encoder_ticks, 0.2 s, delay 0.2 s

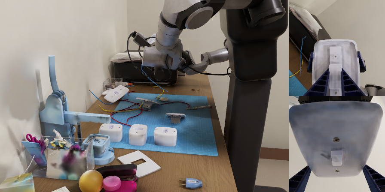R joints 4 -26 16 -100 -159 51 25, 352 -73 306, 51 75 41, -54 -9 84, 82. L joints -80 64 -108 -109 -120 43 -154, 337 -44 299, 19 -98 2, -55 -9 83, 20. Camera 209 1135 481, 15 -93 -33, -99 -16 0
2093,1748,2235,913,242,2631,2334,82,1141,2776,816,805,684,2537,300,20

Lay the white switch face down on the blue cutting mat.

2094,1748,2235,913,242,2631,2334,103,1142,2777,816,805,684,2537,300,0
